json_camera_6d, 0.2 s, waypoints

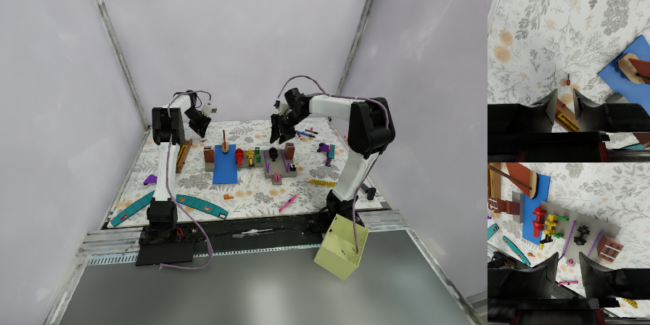R 143 -100 918, -46 32 83, 87 -2 49, 44. L -230 -157 1117, 30 39 87, 71 52 -48, 35. Camera 707, 0 -73 -69
{"right": {"position": [0.143, -0.100, 0.918], "rotation": [-0.171, -0.947, 0.272, 0.873, -0.018, 0.487], "gripper": 0.044}, "left": {"position": [-0.230, -0.157, 1.117], "rotation": [0.634, -0.764, 0.120, 0.711, 0.515, -0.478], "gripper": 0.035}}

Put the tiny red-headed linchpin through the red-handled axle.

{"right": {"position": [0.143, -0.100, 0.918], "rotation": [-0.171, -0.947, 0.272, 0.873, -0.018, 0.487], "gripper": 0.043}, "left": {"position": [-0.223, -0.148, 1.122], "rotation": [0.634, -0.768, 0.097, 0.687, 0.500, -0.528], "gripper": 0.036}}
